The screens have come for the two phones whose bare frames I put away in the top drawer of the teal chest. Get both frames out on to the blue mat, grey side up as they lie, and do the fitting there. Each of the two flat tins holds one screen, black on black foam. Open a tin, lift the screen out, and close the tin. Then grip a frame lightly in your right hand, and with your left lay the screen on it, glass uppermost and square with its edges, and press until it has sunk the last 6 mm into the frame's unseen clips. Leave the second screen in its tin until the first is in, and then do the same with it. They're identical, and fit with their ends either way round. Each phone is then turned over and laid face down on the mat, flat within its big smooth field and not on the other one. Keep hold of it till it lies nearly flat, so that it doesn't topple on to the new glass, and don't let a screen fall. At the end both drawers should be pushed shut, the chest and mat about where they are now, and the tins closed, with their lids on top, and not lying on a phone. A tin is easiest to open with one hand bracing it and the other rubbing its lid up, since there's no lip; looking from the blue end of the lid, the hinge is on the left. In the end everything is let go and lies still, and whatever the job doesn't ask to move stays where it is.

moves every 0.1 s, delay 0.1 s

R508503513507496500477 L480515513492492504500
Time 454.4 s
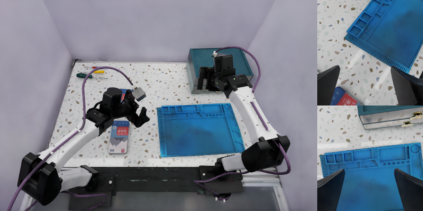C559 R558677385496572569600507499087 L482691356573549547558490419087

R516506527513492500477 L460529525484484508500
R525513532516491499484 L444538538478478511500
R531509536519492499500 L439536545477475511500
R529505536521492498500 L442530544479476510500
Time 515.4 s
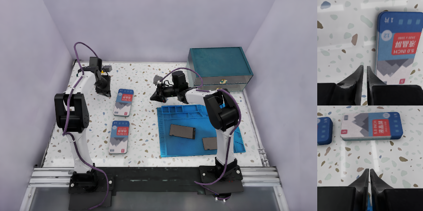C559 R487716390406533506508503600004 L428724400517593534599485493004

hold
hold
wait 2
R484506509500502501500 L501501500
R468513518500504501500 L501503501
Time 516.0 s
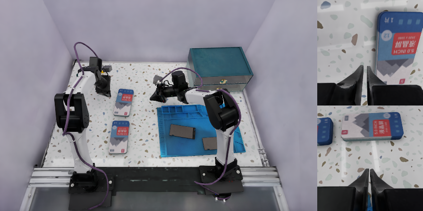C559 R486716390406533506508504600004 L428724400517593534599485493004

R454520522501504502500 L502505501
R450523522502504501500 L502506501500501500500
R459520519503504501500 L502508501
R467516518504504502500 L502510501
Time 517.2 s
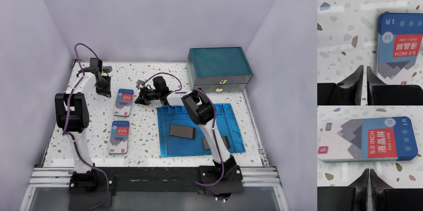C559 R464733395405532504506506600004 L428726400517592535599485493004

R499497508503503500500 L504509498
R499497507503503500500 L504509498
R499497507503503500500 L504509498
R500499506503503500500 L504509498
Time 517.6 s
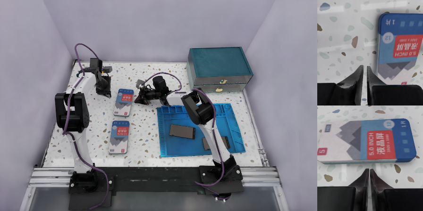C559 R464733396405532505507505600004 L428727400517592534599485493004

R500499506502502500500 L504506498
R500499504 L503503499
R500499503 L502500500
R501499502
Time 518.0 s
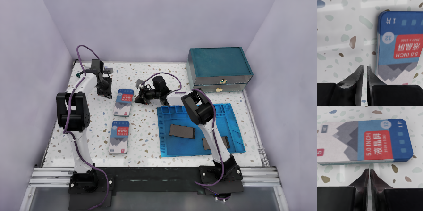C559 R464733397406532507509504600004 L429729400517593533599485492004

hold
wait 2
R497500496 L504508499
R494501493501499500500 L507515498
R493501492 L509517497
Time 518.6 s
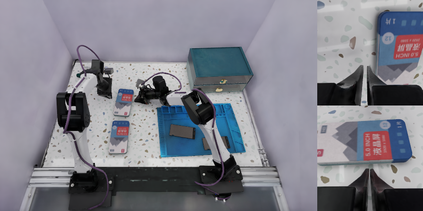C559 R463732397405532507509503600004 L429731399517593533598485491004

R491502488500498499500 L509516500
R492504488499497499500 L507513503
R493504489 L504512504
R496504491 L502509503
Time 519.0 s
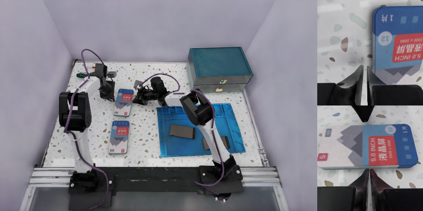C559 R460732395405531506507502600004 L432735398518593532598485489004

R498503494 L503507503
R499503496 L505505503500497500500
R500503496 L505505502500497500500
R500503496 L507504500500497500500
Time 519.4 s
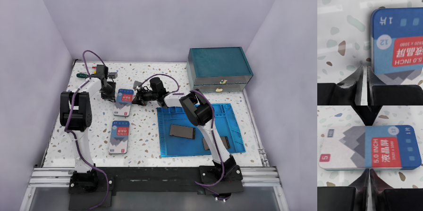C559 R460732394405531505506502600004 L433737399518593533598485488004

R500503496 L507504500500496500500
R500503496 L505503500500496500500
R500503496 L504501501499496500500
R500503496 L504500500499497500500
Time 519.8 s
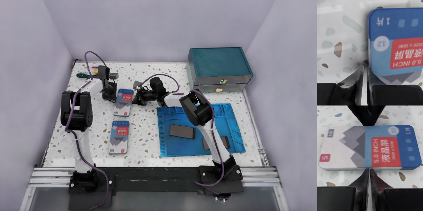C559 R460732394405531505506502600004 L434738399517593533598485489004

R500503497 L504500500
R500503497 L505500500
R500503497 L505500500
R500503497 L505500500
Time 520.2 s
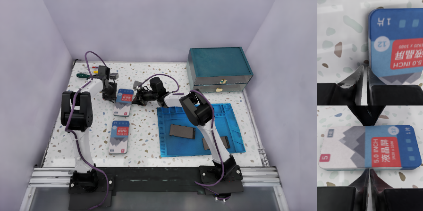C559 R460732394405532505506502600004 L434738399516593533599486490004

R500503497 L504499500
R500502497 L504499500
R500502497 L504499500
R500502497 L504499501
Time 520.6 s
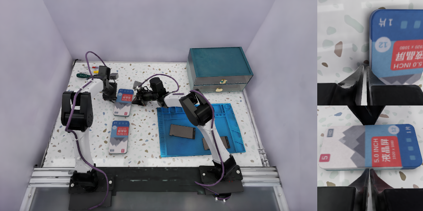C559 R460733394405532505507503600004 L434738399515593533599486492003

R500501498 L504499501
R499501498 L503498501
L503498500
L503498501
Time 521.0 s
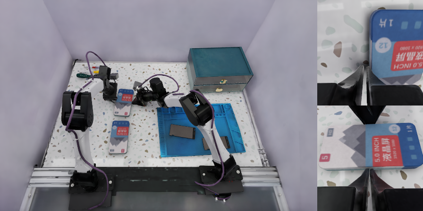C559 R460733394406533505507503600004 L434738399515593532599486492003

L503498501
L502498501
L502498501
L502498500
L502498501
L502498501
L502499500
L502499501
L502499500
L502499500
L502499500
L503498499
L503496498
L503494498500500500500
L502492497
L503488497499500501500
L503484497499500502500
L502481497500500505500
L500480497500499507505
R499498500 L500478497501499509505
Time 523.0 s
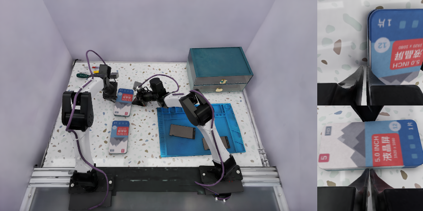C559 R460734394406533505507504600004 L434736398514594531599488492003

R499498500 L500475497502499511505
R499498500 L504472500503500510500
R499497500 L508469502505500509500
R499496500 L507473503504500507500
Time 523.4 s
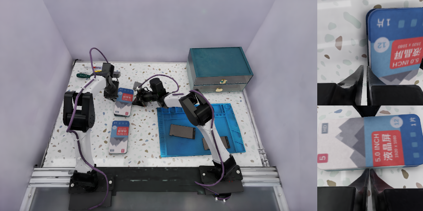C559 R461735393406534505507505600004 L435732398506595531600496491004

R498494501 L505479502504499504500
R498493501 L503484502503499502500
R498493501 L501489501503499501500
R498493502 L501490501503498501500
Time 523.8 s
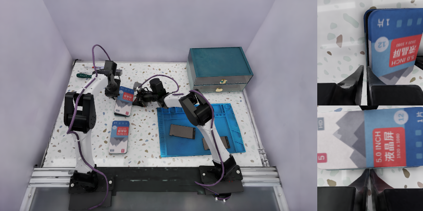C559 R461735393406534505507505600004 L436729398504595532599499490004

R498493501 L501490501503498501500
R498493501 L501490501503498501500
R498494501 L501490501503498501500
R498494501 L501490501503498501500
R498494501 L501490501503498501500
R501494501 L504486500503499499500
R504494501502501501500 L506482499503499497500
R505493501 L511477499503499493500
R506493500 L515474499503499488500
R508492501 L518473499502499484500
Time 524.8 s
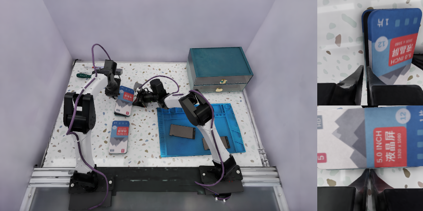C559 R461735393406533505507503600004 L438727399508594533599496489004

R509491501 L521474498501498481500
R511491501 L519477498499497480500
R513490502 L510478498499495483500
R517489506 L502479501500493490500
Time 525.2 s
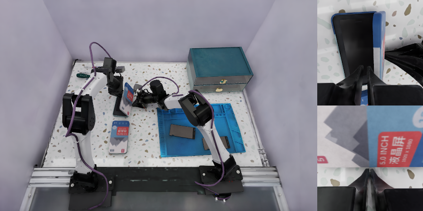C559 R460735390405532503504503600004 L449722398530590531595473486005

R519488510500503499500 L498481502501492495500
R520489512500504498500 L496482502502493500500
R521490513500504498500 L498483503503494504500
R521491514500505498500 L498489503502495506500
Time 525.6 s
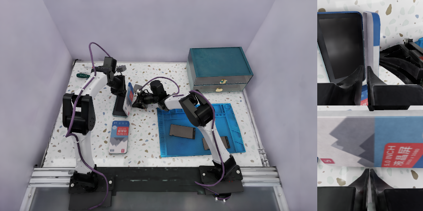C559 R461733389405531502503503600004 L455721397537588530593465489005

R521494514500505498500 L495495503501495507500
R519495514500505498500 L486497504501494508500
R518496514500505498500 L479500505501493508500
R518495515500505498500 L475500506501493508500
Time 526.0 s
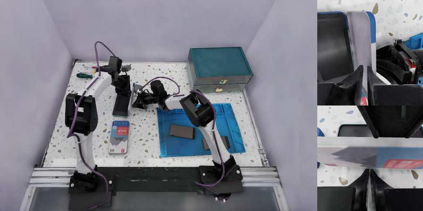C559 R461733388405531501502503600004 L460719396538588529592464487005

R518495515500505498500 L474500506501493508500
R517496514500505498500 L474500506501493508500
R513499510499504497500 L475501506501493508500
R507504504498502497500 L476501506502494508500
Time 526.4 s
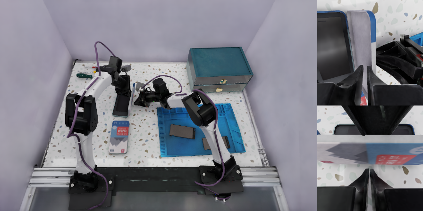C559 R465730392405530505506501600004 L459719396538588529593464487005

R502507498497501497500 L479500506502495508500
R500507498 L482500505502496506500
R499504499 L488499503501497504500
R499503500 L495498502
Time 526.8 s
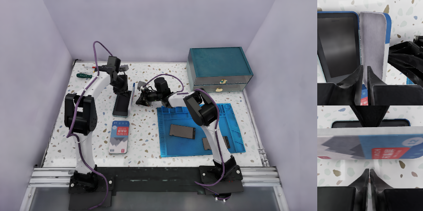C559 R466731392406533505507503600004 L454720397531590531595470491005

R499502501 L500497500
L502497500
L502497500
L502497500
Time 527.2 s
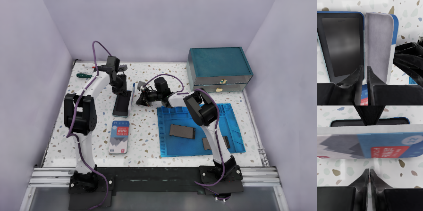C559 R466731392406533506507503600004 L454720397530590531595471492005

L502497500
L502497500
L502498500
L501498500
L501498500
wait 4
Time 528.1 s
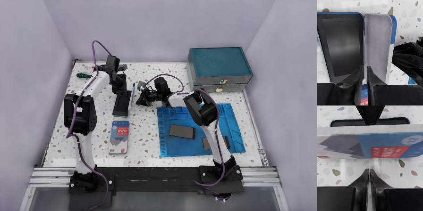C559 R466731392406533506507503600004 L454719397530590532595471492005

hold
R501491497 L500500498500499505540
R503482494499499499500 L498501497500498511540
R508473495500500500500 L500498503504499514540
R512463496 L506494509507501516531
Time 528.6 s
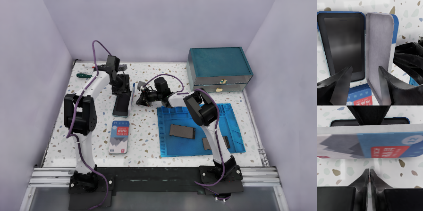C559 R467731392406534506508504600004 L453719397525591532597476492048

R511463498 L496491526517499515525
R509472497 L482488542525496513512
R508487495 L473498531531494512500
R508497495 L474507515533495511500
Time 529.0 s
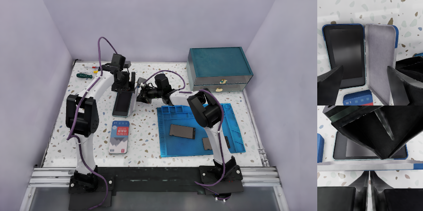C559 R466723392405532507507502600004 L454715404517586547598486489074

R508497495 L478518497530496510500
R508496495 L485518497529497508500
R507496496 L490522502523497506500
R505494498 L493528502517498505500
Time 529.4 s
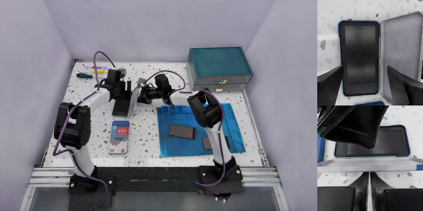C559 R468724391406534506508504600004 L447723396510577563599495491074

R502493500 L498525506511499505500
R501496499 L499523506508500504500
L500519507505500504500
L499523503502500504500
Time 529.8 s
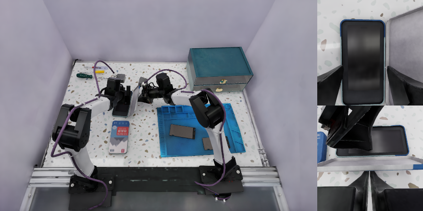C559 R469722391406533505507504600004 L447726397510570570599496491074

L498527498499499505500
L497529495498499505500
L497527494498499505500
L498524495498500504500
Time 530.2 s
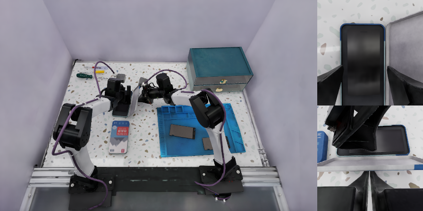C559 R469722391406533505507504600004 L447728397509570571600496491074

L498522496498500504500
L498522496498500504500
L498522495498500504500
L498522495498500504500
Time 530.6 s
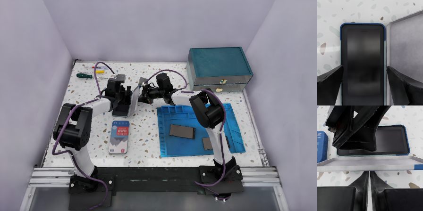C559 R469722391406533505507504600004 L446728398509570571600496491074

L498520495497500504500
L499512497499500503500
L499502501
L499498501
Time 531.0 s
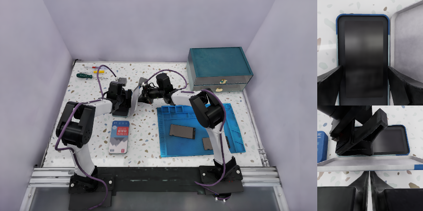C559 R469722391406533505507504600004 L446734396507572569600499491074

hold
hold
hold
hold
